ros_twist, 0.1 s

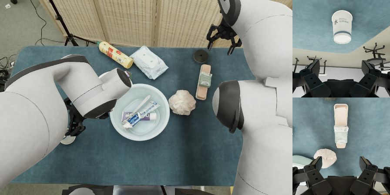R 646 -286 213, -46 10 -88, -21 -98 0, 75. L 303 322 175, -31 74 -60, -92 -38 1, 85. Camera 144 4 860, 38 1 -93, 6 -100 1

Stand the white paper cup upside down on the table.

right_twist: {linear: {x: 0.000, y: 0.000, z: 0.000}, angular: {x: 0.00, y: 0.00, z: 0.00}}
right_gripper: {position: 0.075}
left_twist: {linear: {x: 0.000, y: 0.003, z: 0.001}, angular: {x: 0.00, y: 0.00, z: 0.00}}
left_gripper: {position: 0.085}
